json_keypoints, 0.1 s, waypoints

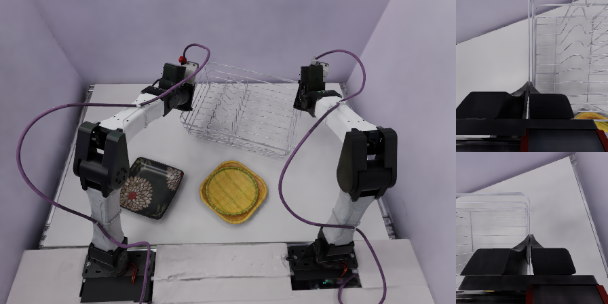R 507 -308 145, 73 -25 -64, -32 -95 0, 2. L 526 111 133, 71 -23 -66, -32 -95 -1, 2. Camera -123 2 852, 52 -3 -85, -3 -100 2
{"right": {"points": [419.9, -278.3, 221.5, 510.9, -297.5, 144.8, 503.9, -318.3, 144.8]}, "left": {"points": [440.2, 138.9, 212.5, 522.3, 100.5, 133.1, 529.3, 121.2, 133.3]}}

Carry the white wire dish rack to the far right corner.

{"right": {"points": [421.0, -279.7, 218.6, 510.2, -300.4, 140.4, 503.7, -319.3, 140.6]}, "left": {"points": [439.8, 138.0, 211.9, 522.2, 99.4, 133.0, 528.6, 118.3, 133.0]}}
